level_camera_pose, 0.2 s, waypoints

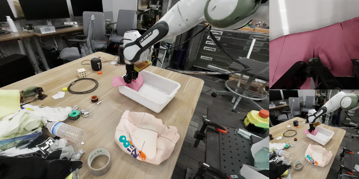R -10 488 749, 0 100 -2, -60 -2 -80, 38. Camera 540, 1 58 82, 100 -2 0
R497622437500600498440498420038

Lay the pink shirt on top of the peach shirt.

R497623438500600500439500421000
